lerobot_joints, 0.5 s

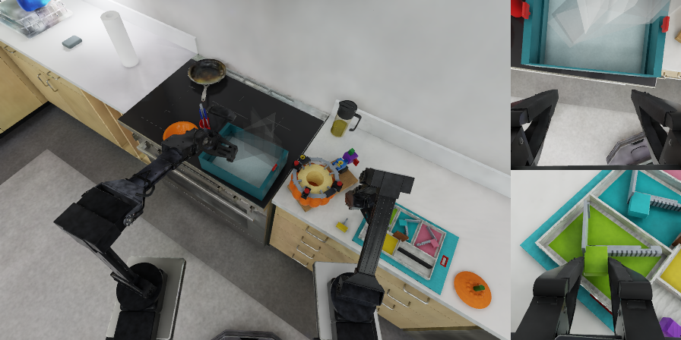R joints -12 50 23 -95 47 160, 357 -522 33, 10 -77 -63, -99 -12 -1, 24. L joints -25 6 14 1 40 -1, 431 109 303, 43 -19 -88, -39 -92 1, 78. Camera -99 -23 1082, 51 2 -86, 5 -100 1
{"right_j1.pos": -12.1, "right_j2.pos": 50.4, "right_j3.pos": 23.2, "right_j4.pos": -94.8, "right_j5.pos": 47.2, "right_j6.pos": 159.9, "right_grip.pos": 31, "left_j1.pos": -25.2, "left_j2.pos": 6.1, "left_j3.pos": 13.9, "left_j4.pos": 1.0, "left_j5.pos": 39.9, "left_j6.pos": -0.9, "left_grip.pos": 100}

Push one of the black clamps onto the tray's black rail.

{"right_j1.pos": -12.1, "right_j2.pos": 50.2, "right_j3.pos": 23.5, "right_j4.pos": -95.0, "right_j5.pos": 47.1, "right_j6.pos": 159.4, "right_grip.pos": 50, "left_j1.pos": -25.2, "left_j2.pos": 6.1, "left_j3.pos": 13.9, "left_j4.pos": 1.0, "left_j5.pos": 39.9, "left_j6.pos": -0.9, "left_grip.pos": 100}
